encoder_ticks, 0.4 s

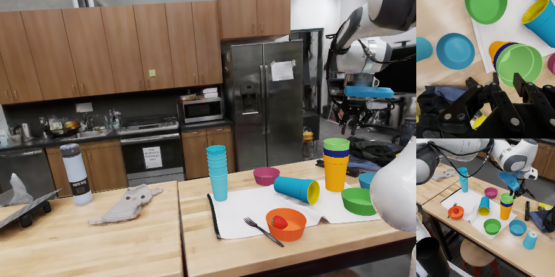R joints -20 4 -13 -110 10 116 -7, 505 -288 237, 7 10 -99, 50 86 12, 31. Camera -207 435 494, 94 -23 -25, -27 -96 -10
1818,2095,1905,791,2158,3363,1969,31

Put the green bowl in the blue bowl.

1819,2099,1903,800,2148,3349,1973,32
